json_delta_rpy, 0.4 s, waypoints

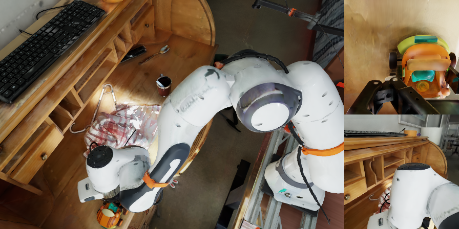R 535 397 217, -2 21 -98, -100 -6 0, 64. Camera 276 424 1113, 24 -46 -86, -88 -47 0

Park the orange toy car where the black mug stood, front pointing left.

{"arm": {"position": {"x": 0.2, "y": -1.6, "z": 1.0}, "rotation": {"roll": -0.1, "pitch": -0.1, "yaw": -0.1}, "grip": 1.00}}
